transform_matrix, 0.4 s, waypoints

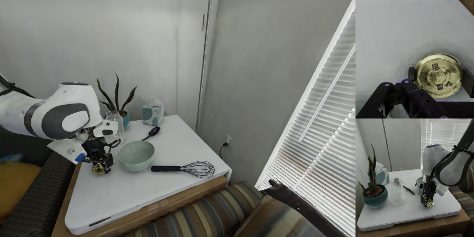R 556 140 11, -1 0 -100, -10 99 0, 67. Camera 403 -304 439, 77 46 -45, 53 -85 5
matrix: -0.995 -0.101 -0.007 0.556 -0.101 0.995 0.002 0.140 0.006 0.003 -1.000 0.011; gripper: 0.067

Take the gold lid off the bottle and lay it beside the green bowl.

matrix: -0.995 -0.100 -0.006 0.557 -0.100 0.995 0.002 0.141 0.006 0.002 -1.000 0.011; gripper: 0.081
